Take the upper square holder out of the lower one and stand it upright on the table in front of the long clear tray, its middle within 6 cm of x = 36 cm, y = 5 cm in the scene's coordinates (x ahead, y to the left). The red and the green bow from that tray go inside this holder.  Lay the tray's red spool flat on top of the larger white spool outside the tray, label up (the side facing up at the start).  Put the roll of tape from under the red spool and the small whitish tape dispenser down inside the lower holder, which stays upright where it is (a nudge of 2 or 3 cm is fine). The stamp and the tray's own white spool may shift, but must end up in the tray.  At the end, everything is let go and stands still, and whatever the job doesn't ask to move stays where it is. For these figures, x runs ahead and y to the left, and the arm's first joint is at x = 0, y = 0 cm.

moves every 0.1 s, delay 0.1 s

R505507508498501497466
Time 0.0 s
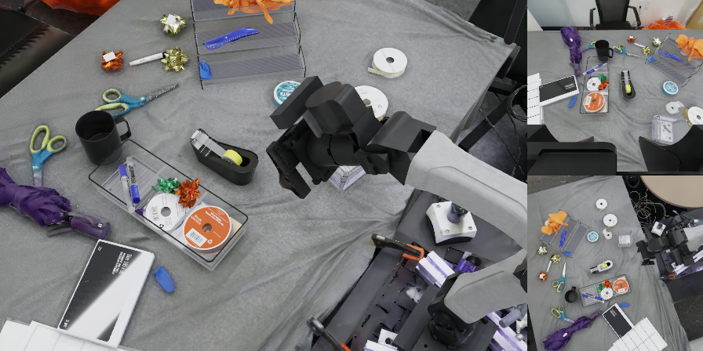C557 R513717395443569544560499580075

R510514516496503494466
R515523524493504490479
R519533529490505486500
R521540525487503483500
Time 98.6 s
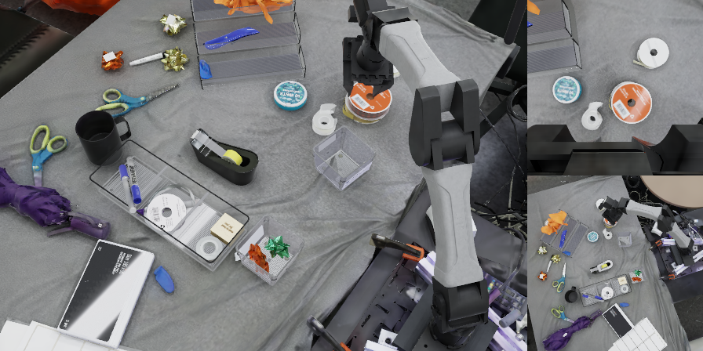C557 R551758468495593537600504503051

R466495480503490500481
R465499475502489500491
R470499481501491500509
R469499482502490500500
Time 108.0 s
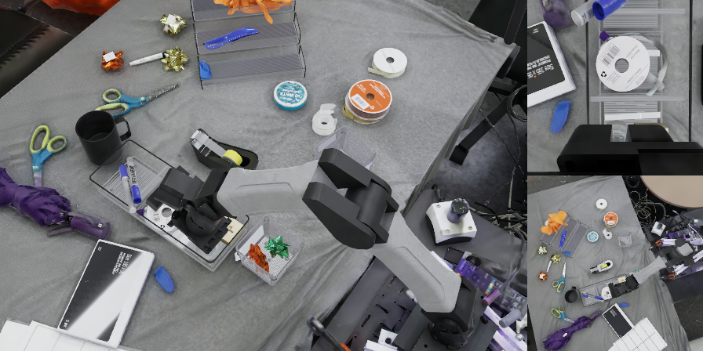C557 R473782389473594520558499581000

R501502500
R501502500
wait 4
R499500500501500500518
R499500500501500500518
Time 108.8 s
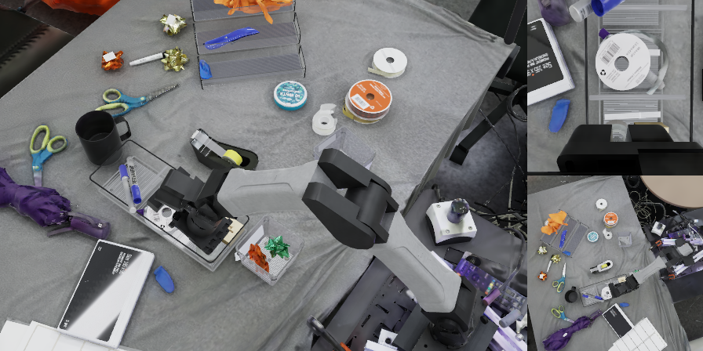C557 R473782388474594520558499581001

R499500500500500500516
R500500500500500500507
R500500500500500500507
R500500500500500500507
R500500500500500500507
R500500500500500500507
R500500500500500500507
R500500500500500500507
R500488500500500500507
R500476500500500500507
R500459500500500500507
R500443500500500500507
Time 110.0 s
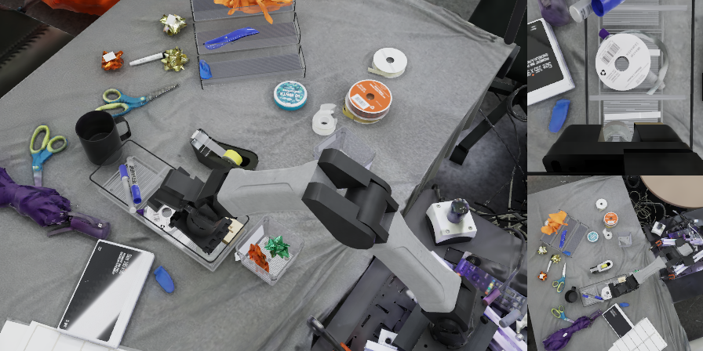C557 R473782388474594520558499581011

R497434501501500502507
R498430501502500503507
R500433500502500503507
R501437499501500503507
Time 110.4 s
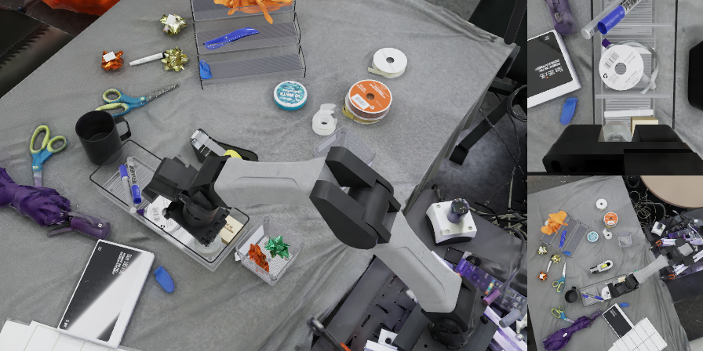C557 R473774389476595519558499581011

R501446499501500503507
R503453498501500502507
R503460498501500502507
R502464499501500503507
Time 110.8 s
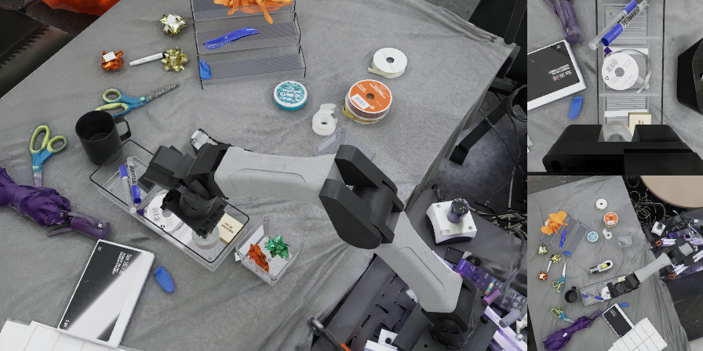C557 R472765389476595519558499581011

R500466500502500504507
R499467500502500504507
R499466500502500505507
R498466500502500505507
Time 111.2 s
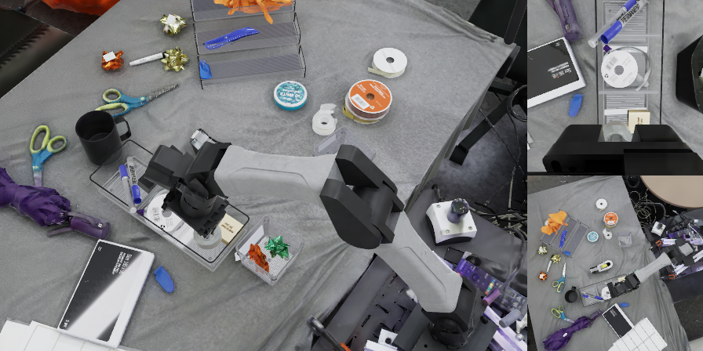C557 R473765388478596518558498581011

R497469501502500505507
R496476501502500504507
R498489500501500502507
R502501499500500499507
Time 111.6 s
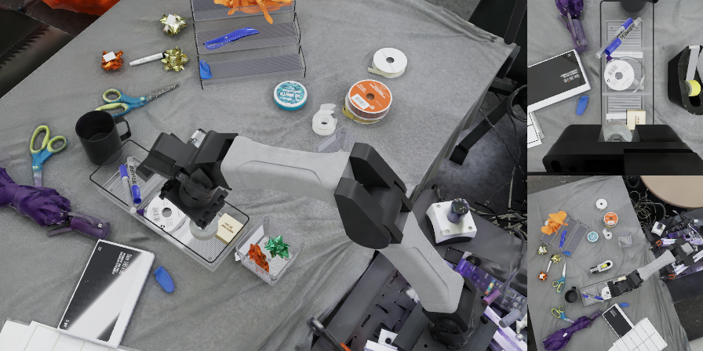C557 R472755389472594520558500581011

R504508498499500498507
R503508498499500498507
R503508498499500498507
R503508499499500498507
R503508499499500498507
R502507499499500498507
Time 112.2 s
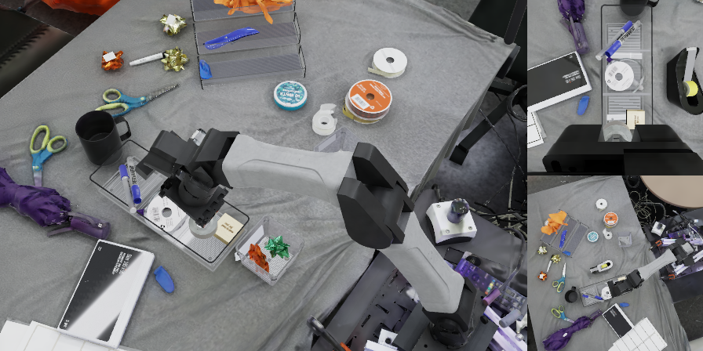C557 R472755389472594521558500581011

R502506499499500498507
R501505500500500499507
R501505500500500499507
R501505500500500499507
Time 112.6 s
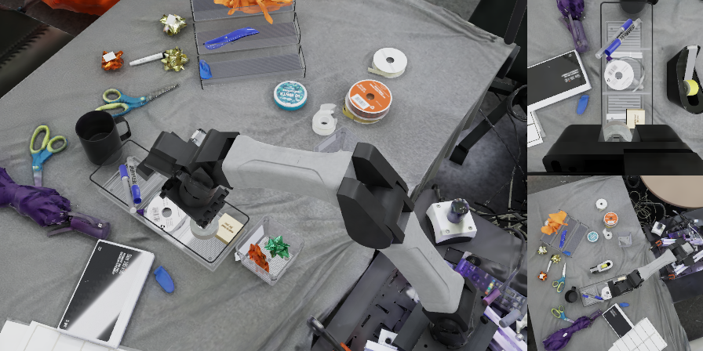C557 R473755389473594520558499581011

R499503500500500500507
R498502500500500500507
R498502500500500500507
R499502500500500500507
R499502501500500500507
R499502501500500500507
R499502501500500500507
R509502508500501500507
R519501515500502500507
R530500522500503500507
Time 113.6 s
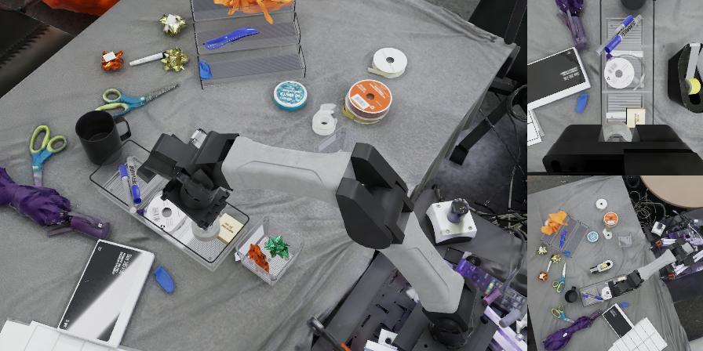C557 R474757388475595519558499582011

R534491530501504503507
R532478536503504507507
R527469537505504510507
R524468535506502511507
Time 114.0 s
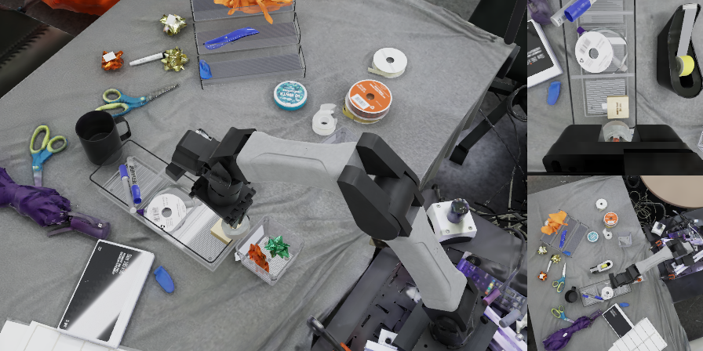C557 R488763394484597517562497579011

R525473533505502510507
R517478524504501508507
R519480525504501507507
R521480526504501508507
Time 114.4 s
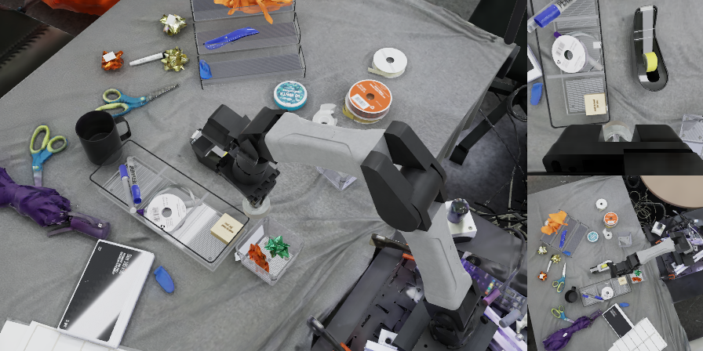C557 R497761403482596519565497576011

R528479529504501508507
R521477525504501507507
R521477527505502507507
R523479527505501507507
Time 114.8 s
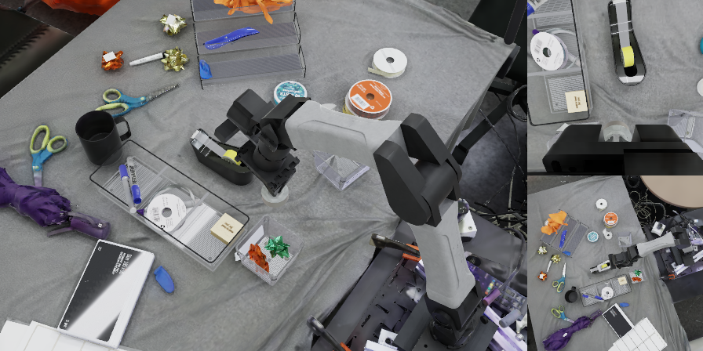C557 R507761410482597519568498574011

R529480528505501507507
R522479523505501507507
R523479526506501506507
R523479527506501506507
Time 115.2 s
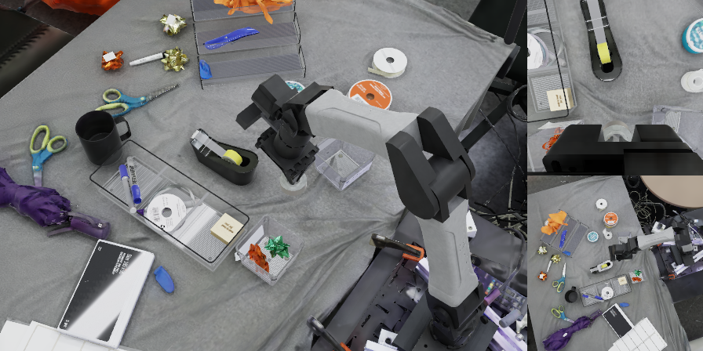C557 R515761415482597519569499572011

R529480529505501506507
R522480523505501506507
R526480525506501505507
R527480525506501505507
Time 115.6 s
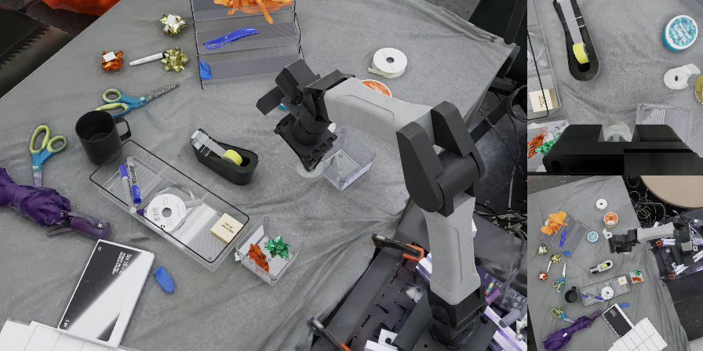C557 R525760424482596520572500569011

R531480527505501505507
R523480522505501505507
R526482525506501504507
R526484526506501504507
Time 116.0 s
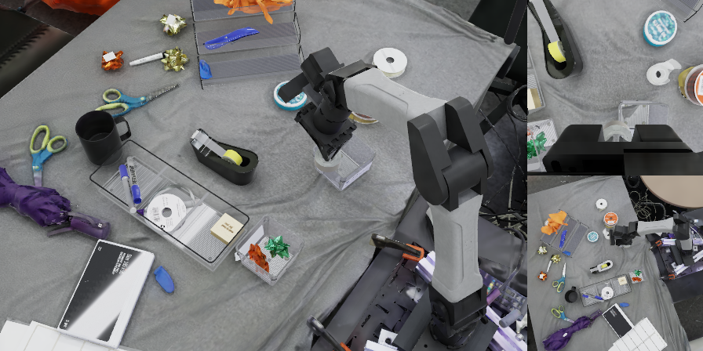C557 R534760430481596520574500567011

R528485528506501504507
R521499525505501504507
R515512523505500504507
R503526517505499503507
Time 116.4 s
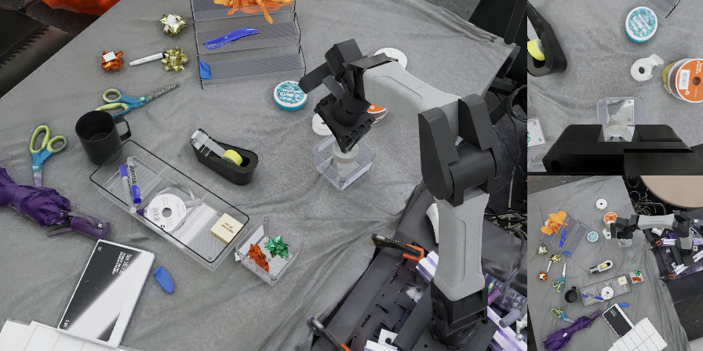C557 R542760434481596521576500565011

R499535511504498503507
R498529506503499502507
R498523508504499503507
R496516512505499503507
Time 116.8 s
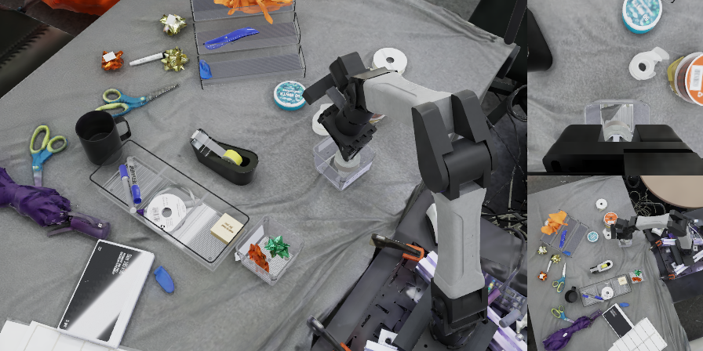C557 R544771435481596521576501565011

R496516513505499503507
R497513510504500503507
R498512507503500502507
R498509506503500502507
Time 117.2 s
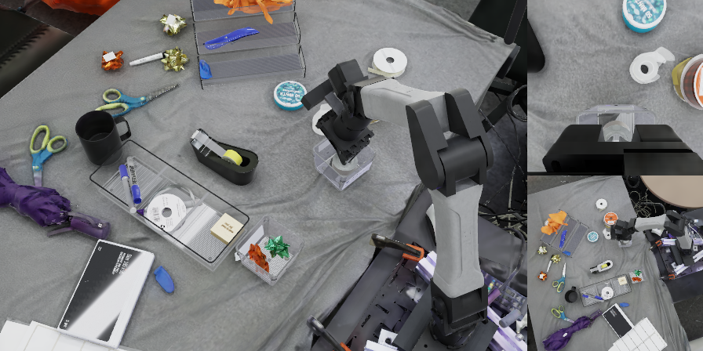C557 R544776437480595522575500566011

R498509507503500502507
R499509506503500502507
R499508505502500502507
R499508505502500502507
